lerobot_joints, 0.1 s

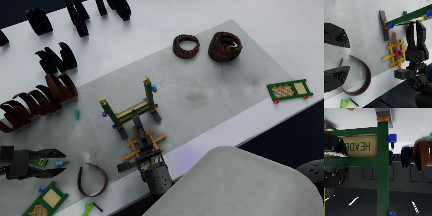R joints -10 0 67 -77 58 67 -28, 474 -3 110, 100 -8 0, 1 2 100, 20. L joints -40 58 -48 -63 21 -21 -88, 404 312 127, -20 -69 -70, -97 24 4, 39. Camera 165 21 872, 34 -17 -93, -44 -90 0
{"right_j1.pos": -10.2, "right_j2.pos": -0.2, "right_j3.pos": 66.6, "right_j4.pos": -76.7, "right_j5.pos": 58.2, "right_j6.pos": 67.0, "right_j7.pos": -27.9, "right_grip.pos": 22, "left_j1.pos": -39.9, "left_j2.pos": 58.0, "left_j3.pos": -48.3, "left_j4.pos": -63.1, "left_j5.pos": 21.3, "left_j6.pos": -20.8, "left_j7.pos": -88.3, "left_grip.pos": 42}

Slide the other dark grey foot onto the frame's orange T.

{"right_j1.pos": -12.9, "right_j2.pos": -0.1, "right_j3.pos": 69.8, "right_j4.pos": -75.9, "right_j5.pos": 51.1, "right_j6.pos": 69.6, "right_j7.pos": -32.0, "right_grip.pos": 0, "left_j1.pos": -39.9, "left_j2.pos": 58.0, "left_j3.pos": -48.3, "left_j4.pos": -63.1, "left_j5.pos": 21.3, "left_j6.pos": -20.8, "left_j7.pos": -88.3, "left_grip.pos": 41}
